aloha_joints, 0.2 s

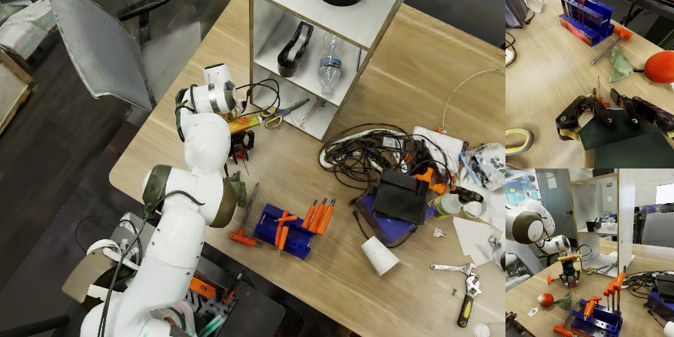R joints 12 75 17 -60 -37 88 -18, 555 122 22, -44 -56 -70, -81 59 3, 34. Camera 251 -115 1345, 22 13 -97, 54 -84 1
[0.207, 1.301, 0.292, -1.041, -0.638, 1.538, -0.315, 0.41]

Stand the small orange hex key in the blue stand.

[0.211, 1.308, 0.281, -1.057, -0.661, 1.586, -0.297, 0.42]
